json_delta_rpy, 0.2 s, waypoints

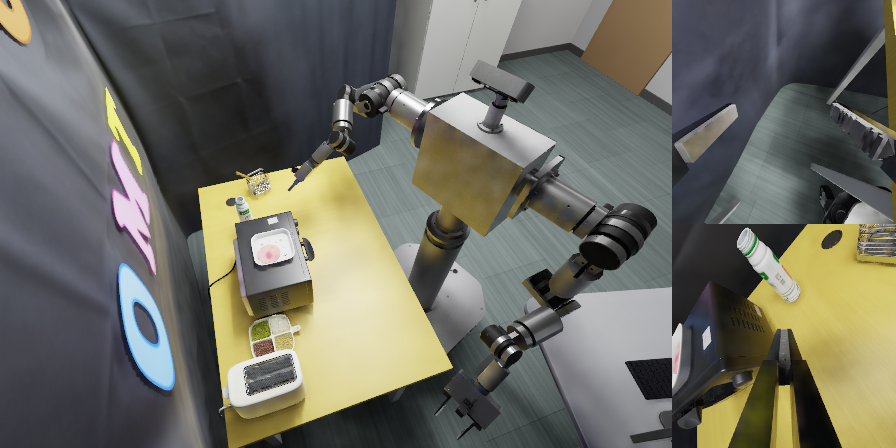R 372 -567 206, 71 -18 -68, -65 -53 -55, 0. L 501 446 71, 74 3 -67, 1 -100 -3, 78. Base. Camera 878 361 1283, -39 -48 -79, -77 63 0

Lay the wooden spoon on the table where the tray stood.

{"right": {"position": {"x": -4.3, "y": -55.3, "z": 5.4}, "rotation": {"roll": -12.8, "pitch": 4.9, "yaw": 6.3}}, "left": {"position": {"x": -0.2, "y": 0.3, "z": 0.0}}}
